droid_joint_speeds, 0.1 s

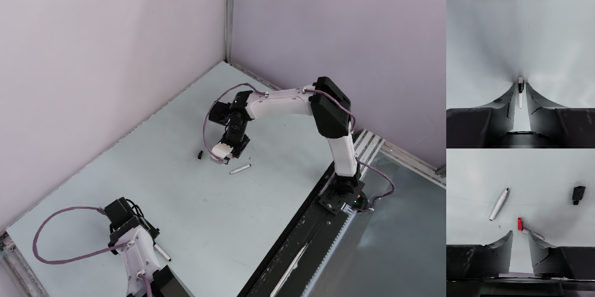R joints 19 120 91 -58 -14 -83, 379 -174 44, -3 24 -97, 98 20 2, 38. L joints -8 113 72 -30 -2 -8, 388 251 18, 32 -2 -95, 1 -100 3, 21. Camera 110 202 834, 33 -38 -86, -76 -65 0

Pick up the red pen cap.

[0.00, 0.06, -0.10, 0.14, 0.00, 0.00, 0.59, 0.00, -0.09, 0.03, -0.09, 0.00, 0.00, 0.67]
